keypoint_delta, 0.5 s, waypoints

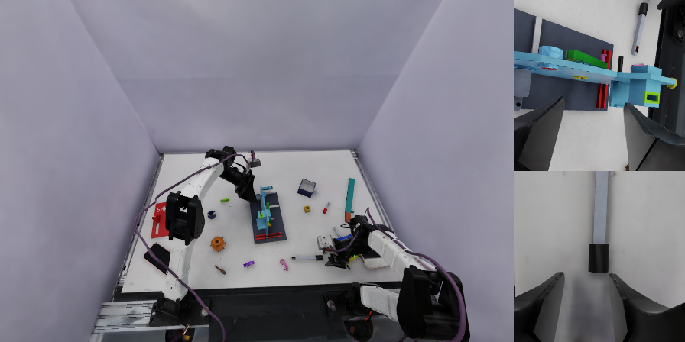R 269 836 218, -68 73 -4, -3 3 100, 44. L -12 722 429, 84 48 -23, 15 -62 -77, 59. Camera 878, 0 79 62, 100 0 0

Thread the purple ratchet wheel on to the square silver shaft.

R488517504497500506500498506 L500501499500496498499501505
